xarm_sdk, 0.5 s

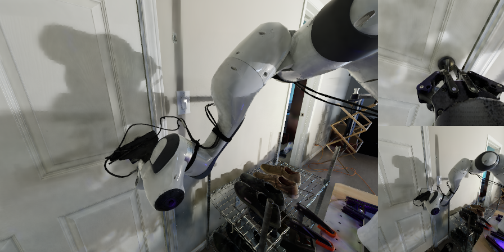R 683 443 253, 100 -9 2, -9 -94 33, 25. Camera 142 553 476, 79 -55 -26, -57 -82 -4
arm.set_servo_cartesian([683.1, 442.9, 252.7, 87.0, -70.9, 87.9])
arm.set_gripper_position(246)

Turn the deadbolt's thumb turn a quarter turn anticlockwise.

arm.set_servo_cartesian([697.5, 447.1, 250.2, 90.3, -69.8, 85.0])
arm.set_gripper_position(241)
